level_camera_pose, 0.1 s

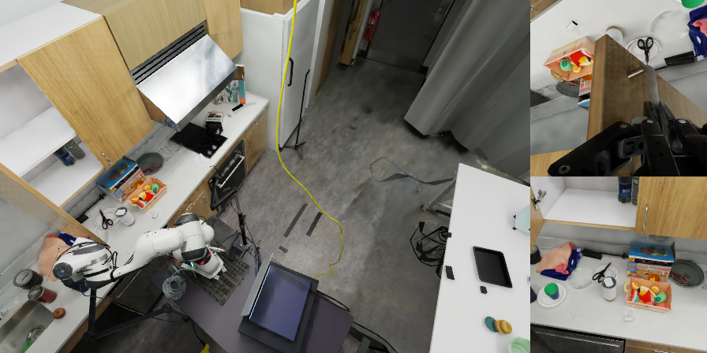R -882 1284 487, -32 75 58, -88 -1 -48, 9. Camera 1871, 0 81 58, 100 0 0
R279821372468575558412499452009

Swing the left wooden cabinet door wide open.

R280821371468572561411500454000
